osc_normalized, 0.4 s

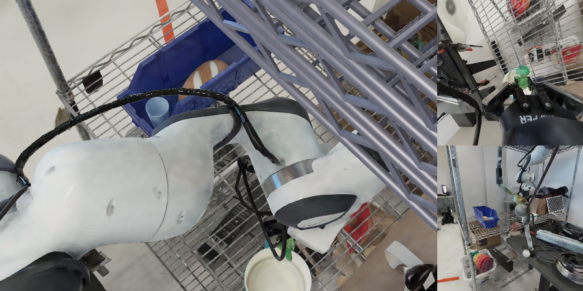R 647 -93 129, -24 12 -96, 91 -33 -27, 30. Camera 357 -274 1140, 28 35 -89, 79 -61 0

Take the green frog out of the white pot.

[0.220, 0.176, -0.050, -0.055, -0.163, -0.002, 1.00]
